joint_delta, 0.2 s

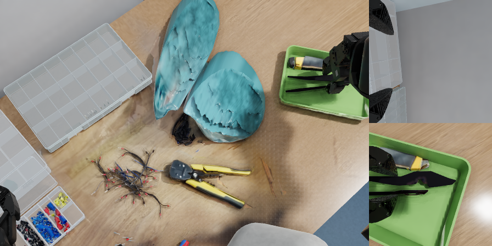R joints -7 -81 34 -86 167 -31 -41, 340 -621 26, 14 -10 -98, -81 56 -17, 35. L joints -2 9 2 -120 9 42 -6, 595 228 231, 96 -14 -26, -14 -99 0, 92. Camera 153 45 1126, 29 -25 -92, -65 -76 0

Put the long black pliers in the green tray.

R497510503508508502498465
